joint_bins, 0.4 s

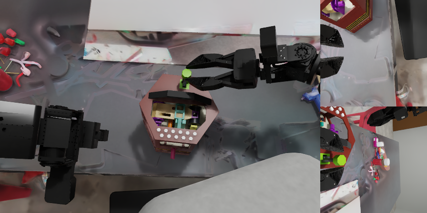R joints -98 -55 130 -102 -71 -17 27, 444 -34 281, 15 91 -40, 99 -16 -1, 32. L joints -107 74 -122 -136 -37 -28 -63, 310 214 224, 20 -5 -98, 17 99 -1, 18. Camera 151 56 914, 31 -2 -95, -5 -100 0

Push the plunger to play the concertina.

80 141 131 103 111 207 117 0 128 128 128 128 128 128 128 49
